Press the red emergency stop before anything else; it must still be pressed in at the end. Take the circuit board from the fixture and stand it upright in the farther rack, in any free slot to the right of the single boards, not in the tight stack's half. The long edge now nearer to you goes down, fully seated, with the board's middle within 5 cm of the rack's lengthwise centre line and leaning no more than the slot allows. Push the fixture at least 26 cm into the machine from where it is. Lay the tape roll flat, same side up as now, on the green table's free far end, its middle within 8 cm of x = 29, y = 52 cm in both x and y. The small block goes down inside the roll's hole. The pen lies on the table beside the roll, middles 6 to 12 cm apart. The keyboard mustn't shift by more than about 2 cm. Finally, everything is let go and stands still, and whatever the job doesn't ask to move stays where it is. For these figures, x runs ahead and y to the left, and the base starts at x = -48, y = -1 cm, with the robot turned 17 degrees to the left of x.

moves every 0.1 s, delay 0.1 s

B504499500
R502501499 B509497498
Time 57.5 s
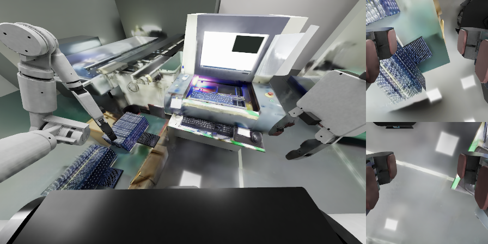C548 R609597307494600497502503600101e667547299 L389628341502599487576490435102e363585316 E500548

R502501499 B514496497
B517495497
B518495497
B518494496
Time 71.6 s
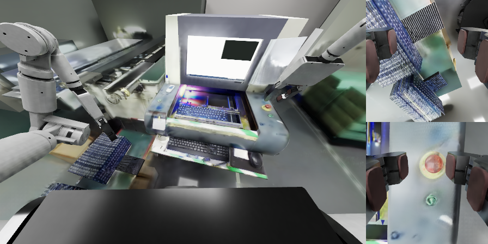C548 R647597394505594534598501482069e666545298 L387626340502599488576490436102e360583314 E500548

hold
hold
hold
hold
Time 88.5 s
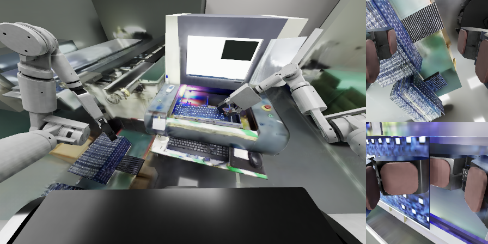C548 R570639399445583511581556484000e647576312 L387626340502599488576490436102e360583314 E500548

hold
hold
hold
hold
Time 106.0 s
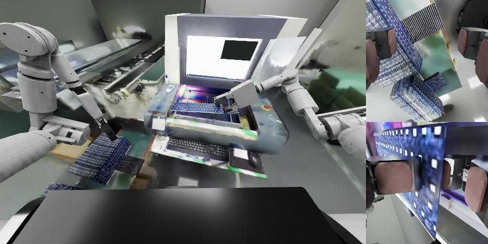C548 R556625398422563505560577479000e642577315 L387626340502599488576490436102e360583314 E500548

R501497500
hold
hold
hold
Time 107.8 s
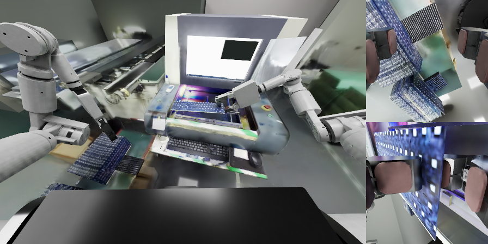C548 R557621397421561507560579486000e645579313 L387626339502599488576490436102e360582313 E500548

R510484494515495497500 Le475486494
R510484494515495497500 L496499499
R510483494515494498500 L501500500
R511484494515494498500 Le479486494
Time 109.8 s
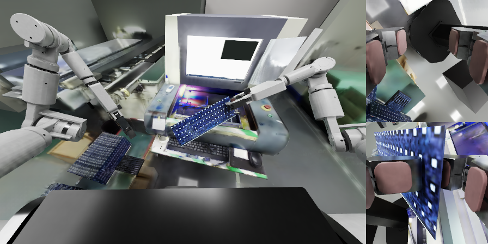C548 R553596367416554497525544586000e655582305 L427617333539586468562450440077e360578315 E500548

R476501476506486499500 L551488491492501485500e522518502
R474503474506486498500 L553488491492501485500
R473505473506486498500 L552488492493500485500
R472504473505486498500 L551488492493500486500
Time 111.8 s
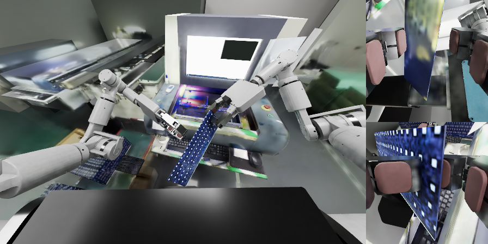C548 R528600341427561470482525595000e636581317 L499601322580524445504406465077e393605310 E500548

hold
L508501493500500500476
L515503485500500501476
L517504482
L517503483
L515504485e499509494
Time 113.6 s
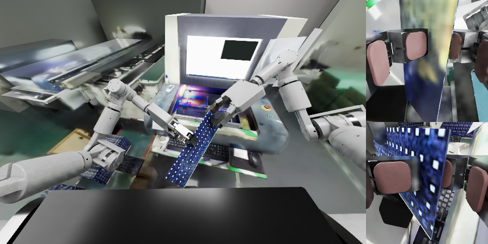C548 R528600341427562470483526595000e636581317 L514606310580525445504407464003e395613305 E500548

L512502490496501497500e500504497
L511503490496501497500
L510502491497501498500
L506501495
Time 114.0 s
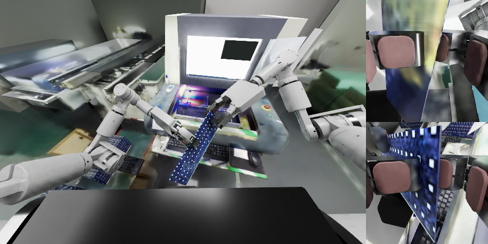C548 R528600341427562470482525595000e636581317 L519606307580519443499406467000e395615303 E500548

L503500497498500499500
hold
Le494496504
Le494495504
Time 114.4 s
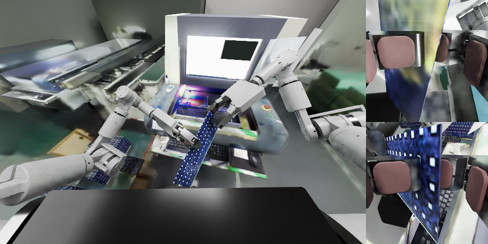C548 R528600341427562470482525595000e636581317 L520606305580516442497405469000e396617302 E500548

L499502500
hold
hold
R504496502500500500540
R509492504500500500540
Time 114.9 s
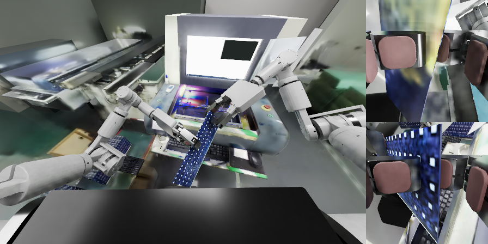C548 R528600341427562470482525595012e636580317 L520607306580516442498405470000e395616303 E500548

R512489505500500500539
R514488506500500500519
R518485508501500500506 Le494495504
R520482509 Le493495505
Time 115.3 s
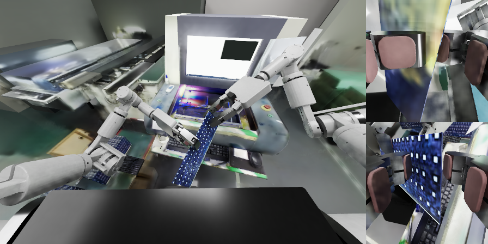C548 R534595343427562469482526595064e637576318 L520607306580516442498405470000e394616303 E500548

R524480511500502499460 L475502502501499503500
R528478514500503499462 L452501503501498504500
R522489515499509497500 L445502505501497504500
R514500516498515494500 L445502504501497504500
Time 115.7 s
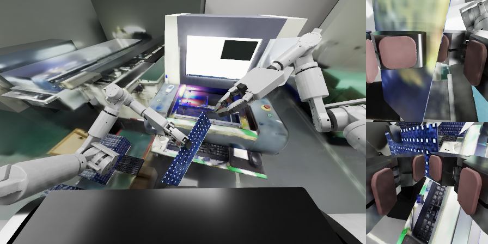C548 R544587348427563472487527595021e640568318 L507607306580521444502405469000e383616302 E500548

R512505514499516494500 L445502505500497505500
R511506514499516494500 L445502505500496505500
R511507514498516493500 L445503504501496504500e461496487
R511506514498516494500 L445504503500497504500e464494487
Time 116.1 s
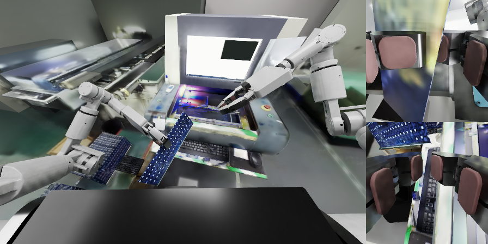C548 R549588355429569488513530594024e648568314 L483608307581527448511406468000e366614297 E500548

R511506514499516494500 L446505504500496505500
R511507514498516493500 L446507505500496505500
R511506513498515493500 L446508504500496505500
R510505513499515494500 L447509504500495506500
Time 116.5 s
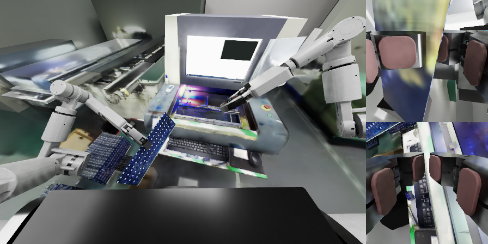C548 R553591361435576503540531586021e653566310 L459611308581533452519407469000e351612291 E500548

R510505514499516494500 L447511504500495506500
R511506514498516493500 L447512504500495506500
R510506514498515493500 L447512504500495506500
R509505514499515494500 L448512504500494505500
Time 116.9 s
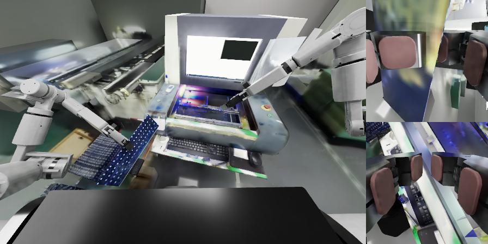C548 R558594367445582516563528572024e655563309 L435617309581541458530409471000e338607283 E500548

R509505513499516494500 L448513504500494505500
R509505513498516493500 L448513503499495506500
R508505514498515493500 L450517505499495507500
R508505514498515494500 L452521506500494507500
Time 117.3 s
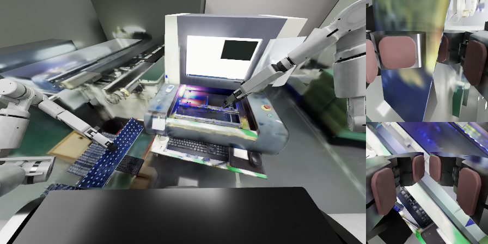C548 R562596374459587526582523552021e653558312 L412624310580548464541412474000e328602275 E500548

R508505513498515494500 L460529508499493507500
R508505514498515493500 L467538509498494508500e496502491
R508505514498515493500 L481545510498494509500e503509495
R508505513499515494500 L494549512498494508500
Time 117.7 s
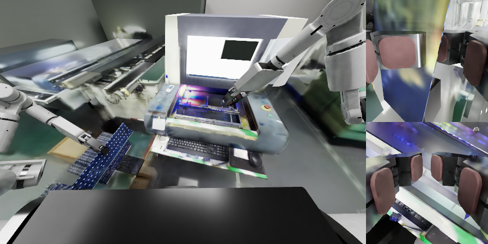C548 R566598380475591532594516530024e645552316 L395640313576557471554418481000e325601270 E500548

R508505513498516494500 L504550510498496507500
R508505514498516493500 L512550510498497507500
R506510516498515493500 L516550510498497506500
R506514517498515494500 L517550509497496506500
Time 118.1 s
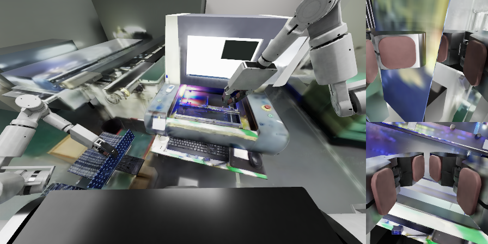C548 R570601387492594533600507504021e636548320 L396662318571565474564424487000e329608268 E500548

R501524516498510496500 L517549509497497506500
R497532515499505497500 L517547509498498505500
R497533513499502498500 L513537508499498503500
R495532511 L509529506
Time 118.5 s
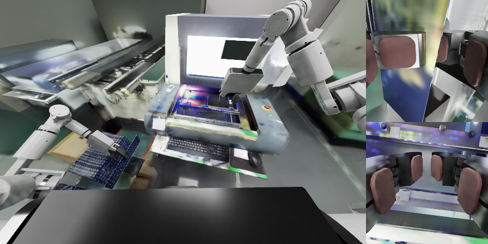C548 R571612394502595532599501490023e628550323 L402683322567570475571430494000e335615269 E500548

R495531510 L508525505
R496531510 L507523504
R498518505 L506523505
R500505500 L506523506
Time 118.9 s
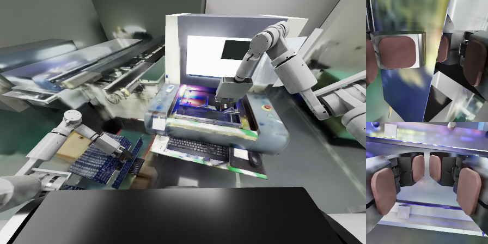C548 R569624398503595531599501489022e627556324 L405695324567570475571430494000e339618270 E500548

L504512504
L502501502
L500499502
L500499502
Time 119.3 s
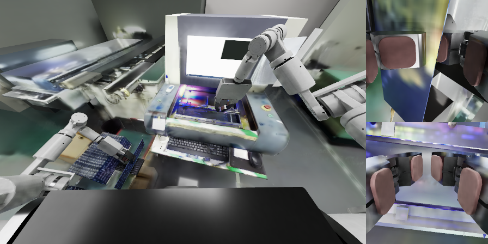C548 R569625398503595531599500490023e627557324 L406700324566570474571430495000e341619271 E500548

L500499502
L500499502
hold
hold
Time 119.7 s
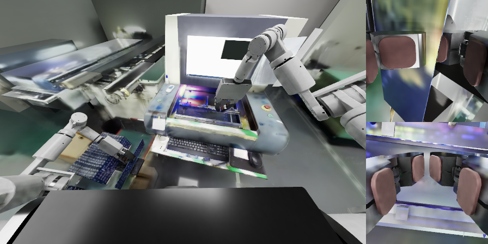C548 R569625398503595531599500490022e627557324 L407700324567570475571430494000e341619271 E500548

hold
hold
hold
L500499500499500498500
L500499499498500495500
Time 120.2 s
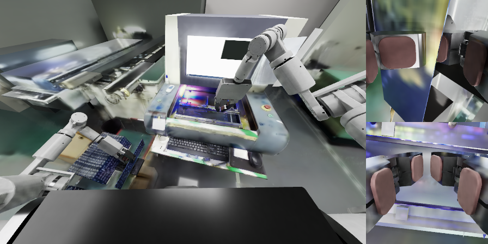C548 R569625398503595531599500490022e627557324 L406700325567570475571430494000e341618272 E500548

L500499499498500495500
L501498499498500495500
L501498499498500494500
L500498499498500494500
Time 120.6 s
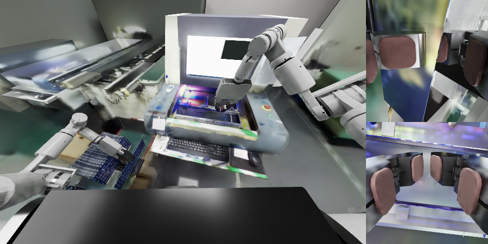C548 R569625398503595531599500490023e627557324 L406699324572564473566425496000e341617275 E500548

L502501499498500496500
L503505500
L503506500
L503506499
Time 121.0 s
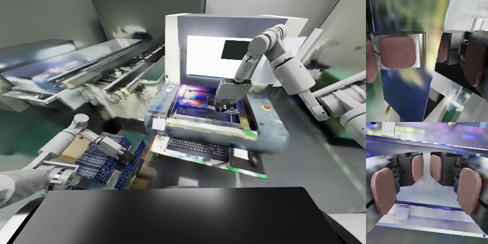C548 R569625398503595531599500490022e627557324 L407700324575560472562422497000e343616278 E500548

L502506499
L501506499
L500507499
L500507500
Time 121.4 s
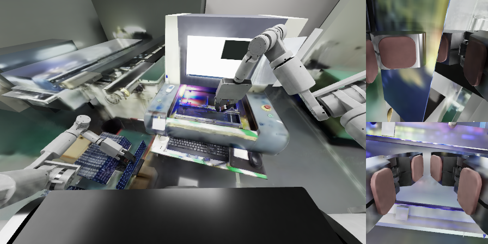C548 R569625398503595531599500490023e627557324 L408703324575560472562421497000e344617278 E500548

L500503500
hold
hold
hold
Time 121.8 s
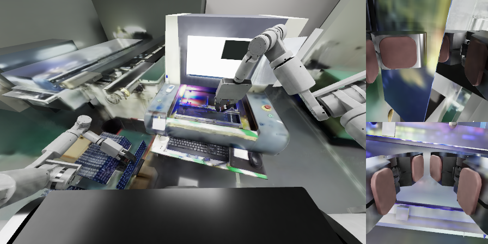C548 R569625398503595531599500490022e627557324 L408704324575560472562421497000e344616279 E500548

hold
hold
R500511500 L495497501500500500540
R500523501 L491493502500500500540
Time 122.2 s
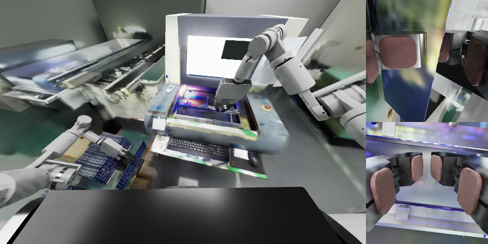C548 R568626398503595531599500490024e627557324 L407704324575560472562421497011e344616280 E500548

R500526501 L487488502500500499540
R502525502 L485485503500500499518
R503516508 L485480504500499500506
R503507512 L484476504
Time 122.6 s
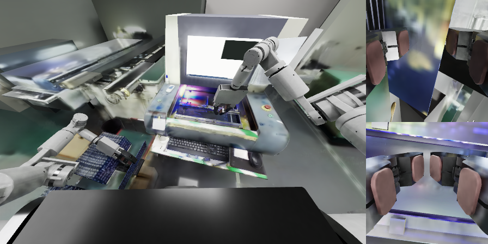C548 R569635400503595531600500490022e628562323 L402699325575560471562422497063e342613281 E500548

R503503513 L484469503
R502501513 L485461504
R504500518502501500500 L489459509503501504540
R505500522504501500500 L493459513505502509540
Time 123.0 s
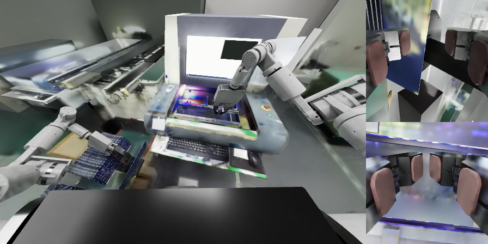C548 R570637405503595531599500489023e626562324 L395685326574561472563423497075e337608280 E500548

R506501526505500499500 L499467514507503512513
R506501529506499499500 L505474516508503514500
R506500529506499499500 L507476516508503515500
R507501529506500499500 L507475517509503515500
